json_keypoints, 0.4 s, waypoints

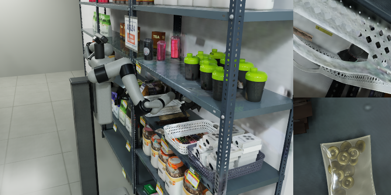R 563 -159 77, 41 24 -88, 91 -19 37, 86. L 237 172 116, 78 -3 -63, -30 86 -41, 89. Camera -354 -1634 815, 35 87 -34, 93 -37 0
{"right": {"points": [513.6, -187.4, 182.7, 515.2, -148.8, 57.4, 611.1, -168.9, 97.0]}, "left": {"points": [144.4, 176.2, 192.1, 221.3, 219.6, 94.2, 253.6, 125.2, 138.6]}}

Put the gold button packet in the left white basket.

{"right": {"points": [518.3, -207.7, 175.1, 519.8, -170.2, 49.4, 615.8, -191.6, 88.7]}}
